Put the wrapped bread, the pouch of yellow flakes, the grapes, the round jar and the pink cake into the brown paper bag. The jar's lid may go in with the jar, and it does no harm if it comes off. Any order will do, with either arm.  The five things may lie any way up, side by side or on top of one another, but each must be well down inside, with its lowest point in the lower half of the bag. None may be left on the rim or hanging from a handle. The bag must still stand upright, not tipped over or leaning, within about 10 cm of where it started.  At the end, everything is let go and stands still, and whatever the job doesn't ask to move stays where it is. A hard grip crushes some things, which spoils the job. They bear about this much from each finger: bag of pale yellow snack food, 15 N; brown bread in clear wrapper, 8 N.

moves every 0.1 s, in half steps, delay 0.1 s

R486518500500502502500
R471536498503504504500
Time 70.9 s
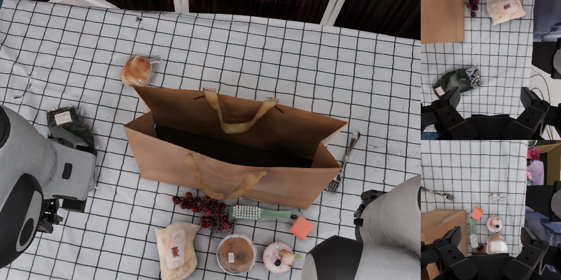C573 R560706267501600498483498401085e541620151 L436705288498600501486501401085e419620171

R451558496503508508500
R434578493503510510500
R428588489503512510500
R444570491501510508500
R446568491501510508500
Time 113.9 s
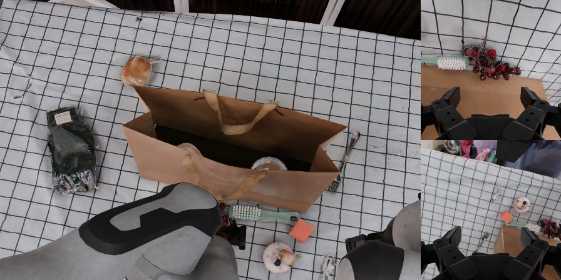C573 R569702265500600500400500493085e543621149 L497752284497585552400497500085e428613223

L530536516517498494500
L532530512513498492500
L531524506513498492500
L531522502509500493500
L530520500509500493500
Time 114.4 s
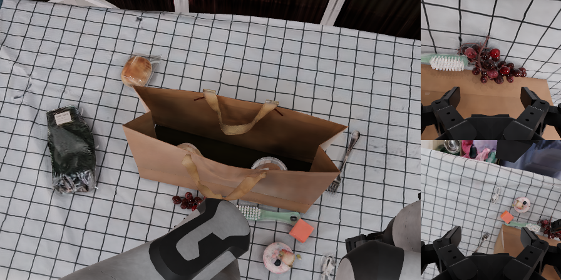C573 R569702265500600500400500493085e543621149 L498759286496579561400497498085e445615220

L530520500507500493500
L528520498507500493500
L528520498507500493500
L528516496505500491500
L526510497503500492500
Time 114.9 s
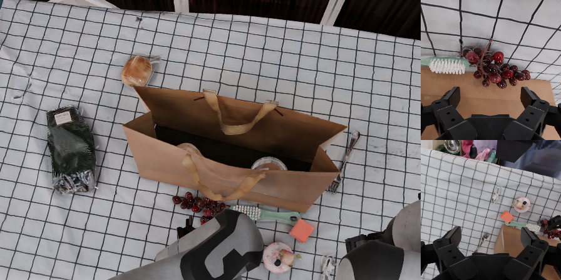C573 R569702265500600500400500493085e543621149 L499762287496576565400497497085e452617218

L524504497501500492500
L524502497499502492500
L522500497499502492500
L522500495499500492500
L518500496
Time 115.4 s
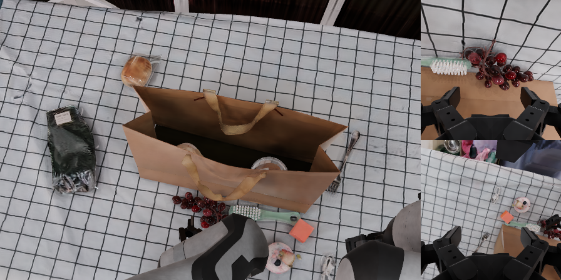C573 R569702265500600500400500493085e543621149 L500763287497575566400498498085e455618217

L512502496
L506502499
hold
hold
hold
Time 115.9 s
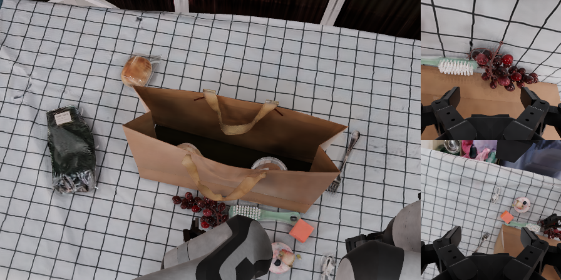C573 R569702265500600500400500493085e543621149 L503763286499575566400501498085e455618217

hold
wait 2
L495508495500508500500
L492516489500516500500
L493526491500512500500
L491532491502506502500
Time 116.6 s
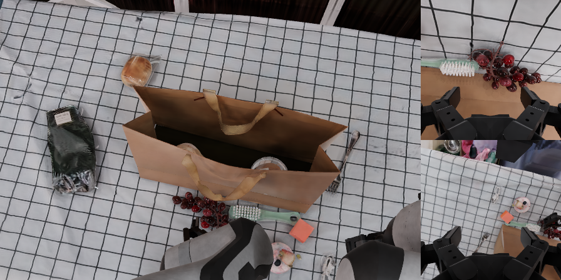C573 R569702265500600500400500493085e543621149 L503763286503575567400501503085e457619217

L491544493504502503500
L496550497508500503500
L500542500508500501500
L503540506508500501500
L505534509508500501500
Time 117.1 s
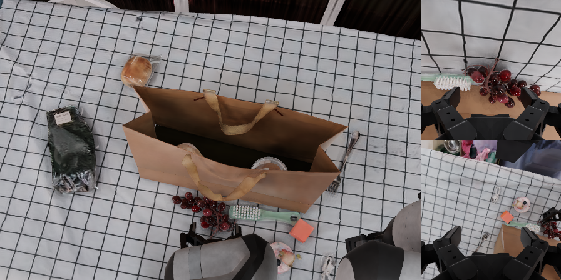C573 R569702265500600500400500493085e543621149 L501771284504573568400501504085e464623215

L506528511506500501500
L506522513
L506516515
L504512516
L506510515
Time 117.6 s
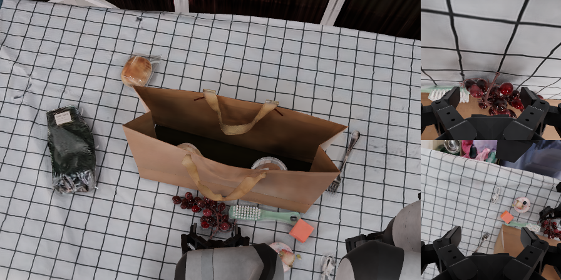C573 R569702265500600500400500493085e543621149 L501777285503572570400500504085e473628214

L506512513
L506510511
L505506509
L505502507
L507500505
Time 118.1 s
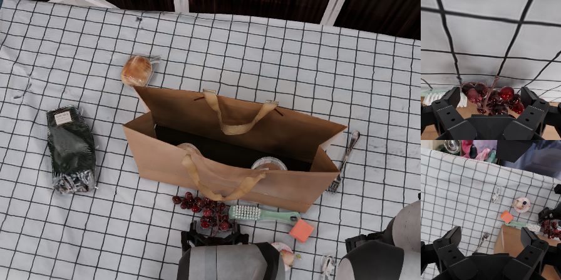C573 R569702265500600500400500493085e543621149 L501779286503571570400500504085e475630214

L506498503
L506498503
L504498501
L502498502502500500460
L500498500502500500460
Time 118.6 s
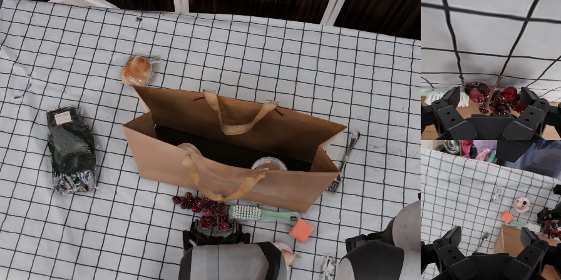C573 R569702265500600500400500493085e543621149 L502779287503571570400500504084e475630214

L498500500502500500460
L498496498500500500460
L496496499502500500460
L496496499500500500460
L496496499
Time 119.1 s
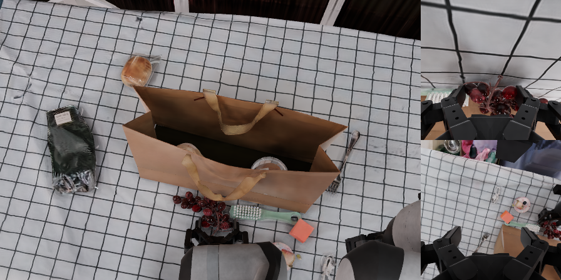C573 R569702265500600500400500493085e543621149 L502778287503571570400500504069e475630214

L496496499
L496496499
L496496499
L496496499
L496496499
L496496499
L496496499
L496496499
L496496499
L496496499
L496496499
L496496499
L498496498
L500496498
L502496500
L504496499
L504498501
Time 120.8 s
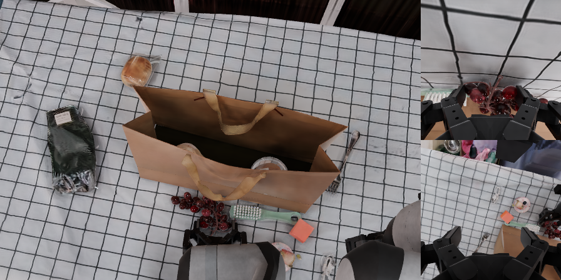C573 R569702265500600500400500493085e543621149 L501778287503571570400500504069e475629214

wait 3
L499484496496500501490
L497468490492500501490
L493440479480500503490
L489414465470500502490
L487396449460500499490
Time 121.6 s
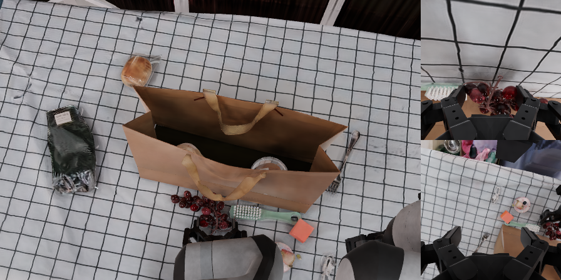C573 R569702265500600500400500493085e543621149 L501774286502574567400499504069e468626216

L486388437453502496490
L484392425447502495490
L485400417445504493490
L483396420445506493490
L482390426445506495490
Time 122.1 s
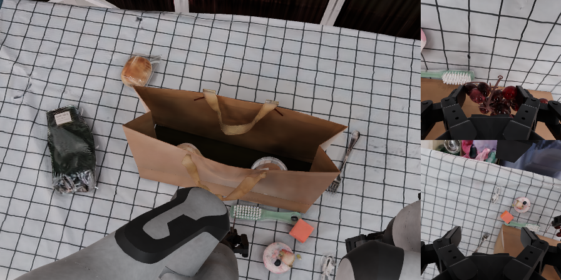C573 R569702265500600500400500493085e543621149 L499756278501590544400499504069e434614222

L485374435445506493490e250542529
L490360441445506493490e274560528
L495350448446506491490
L499342460451506492490
L502338469453506492490
